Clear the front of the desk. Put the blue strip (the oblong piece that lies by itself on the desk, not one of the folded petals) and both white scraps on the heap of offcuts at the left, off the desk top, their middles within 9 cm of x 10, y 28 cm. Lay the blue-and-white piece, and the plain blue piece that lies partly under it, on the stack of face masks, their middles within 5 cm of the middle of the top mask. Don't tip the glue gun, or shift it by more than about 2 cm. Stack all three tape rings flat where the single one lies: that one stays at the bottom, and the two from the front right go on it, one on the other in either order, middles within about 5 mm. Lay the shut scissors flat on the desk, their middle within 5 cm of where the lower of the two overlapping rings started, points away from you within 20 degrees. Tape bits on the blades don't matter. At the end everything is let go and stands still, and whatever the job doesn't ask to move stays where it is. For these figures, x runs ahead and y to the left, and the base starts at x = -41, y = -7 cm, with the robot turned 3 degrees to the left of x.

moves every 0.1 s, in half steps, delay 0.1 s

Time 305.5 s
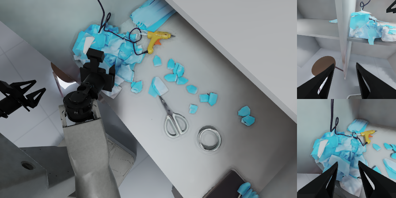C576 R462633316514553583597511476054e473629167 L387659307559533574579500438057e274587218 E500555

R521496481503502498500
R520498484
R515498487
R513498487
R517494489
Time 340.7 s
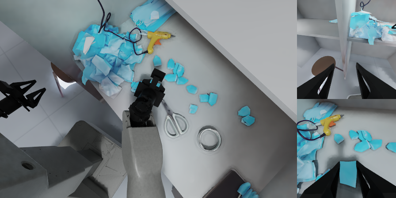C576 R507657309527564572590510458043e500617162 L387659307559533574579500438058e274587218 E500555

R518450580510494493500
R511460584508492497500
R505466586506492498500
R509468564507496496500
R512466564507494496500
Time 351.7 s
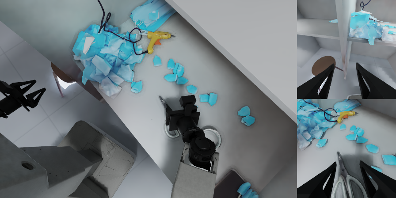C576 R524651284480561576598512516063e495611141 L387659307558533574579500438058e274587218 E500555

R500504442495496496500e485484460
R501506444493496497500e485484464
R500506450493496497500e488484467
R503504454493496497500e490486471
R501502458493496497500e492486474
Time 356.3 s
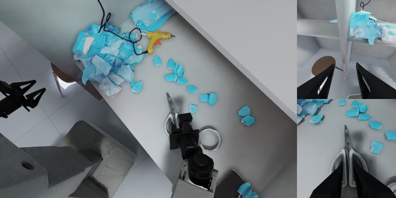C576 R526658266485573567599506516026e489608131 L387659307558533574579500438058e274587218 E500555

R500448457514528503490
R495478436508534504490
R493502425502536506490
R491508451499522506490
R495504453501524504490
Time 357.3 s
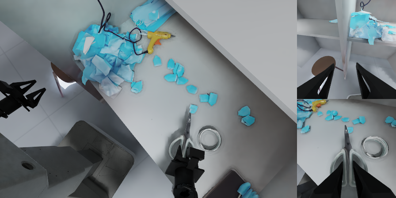C576 R532650242520568571595506468026e455609118 L387659307558533574579500438058e274587218 E500555

R497502453502524503490
R500504442501530504490
R507496454500524500490
R501502451501526502490
R502500443501532502490
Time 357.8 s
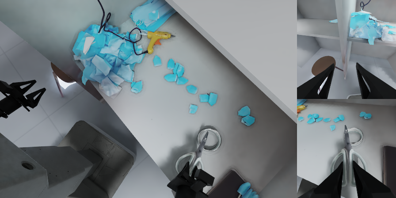C576 R536650229537568564584506446026e437610119 L387659307558533574579500438058e274587218 E500555

R507494457503524501490
R501508458502526503490
R503512454501530502490
R507506464502524499490
R498518482501510504490
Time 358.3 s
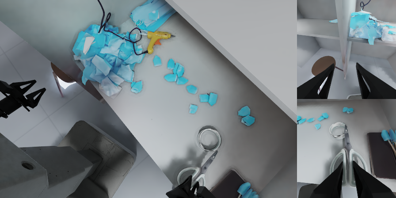C576 R538651217550568553570505428026e423611124 L387659307558533574579500438058e274587218 E500555

R500524490497502507490
R506522491494502506490
R504516492496502505490
R502512496
R502510499499500503490
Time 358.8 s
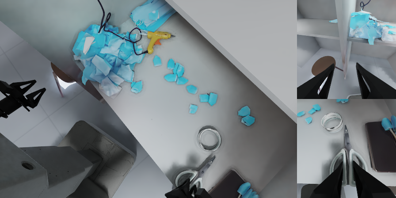C576 R537658213549572548565507424026e420612127 L387659307558533574579500438058e274587218 E500555

R502512499
R503510501498502501490
R503510501498502501490
R503510501499500503490
R499506503499500503514
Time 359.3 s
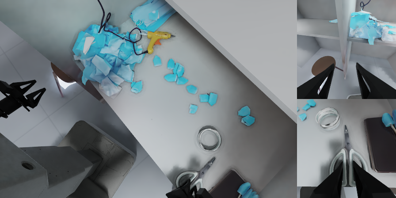C576 R538661212549574547564506423026e421613127 L387659307558533574579500438058e274587218 E500555

R500500500500500500513
R499498503500500500510
hold
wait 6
R499472498503500498500
R498446497504500495500
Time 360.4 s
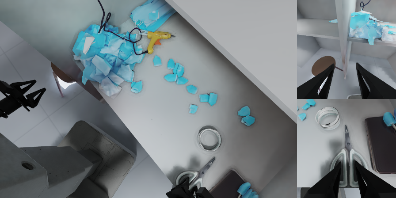C576 R538661213548574547564507423037e422613128 L387659307558533574579500438058e274587218 E500555

R507432507501500497500
R519436514497500502500
R515460514
R512478511e519504499
R506494501e509498492
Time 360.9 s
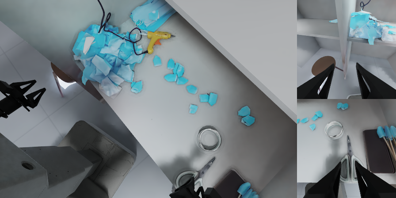C576 R540648216548574547564507423037e424615129 L387659307558533574579500438058e274587218 E500555

R501502494
R499500496
hold
hold
hold
hold
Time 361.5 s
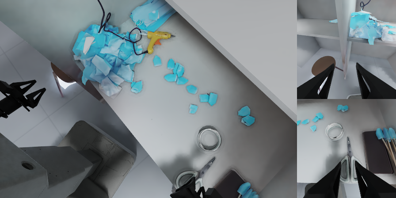C576 R540648216548574547564507423037e425614128 L387659307558533574579500438058e274587218 E500555

hold
hold
hold
hold
hold
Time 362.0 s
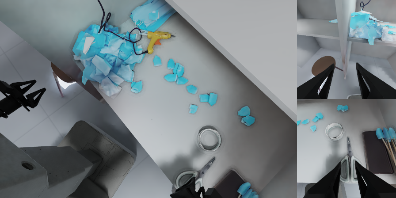C576 R540648216548574547564507423037e425614128 L387659307558533574579500438058e274587218 E500555

hold
hold
hold
hold
hold
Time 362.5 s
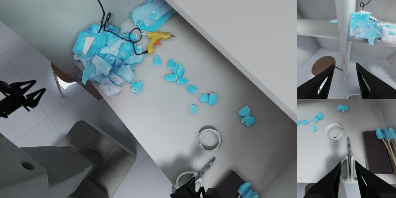C576 R540648216548574547564507423037e425614128 L387659307558533574579500438058e274587218 E500555

done
